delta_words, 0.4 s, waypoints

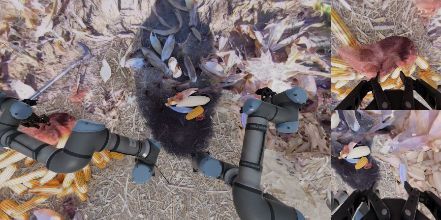R 541 890 142, -15 98 -9, 99 14 -9, 87. L -741 1002 65, 10 93 -37, 97 0 26, 65. Camera 1144, 4 98 17, 100 -4 0

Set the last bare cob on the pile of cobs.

R right 0 open 1 L right 3 up 42 near 10 tipaway 0 open 9
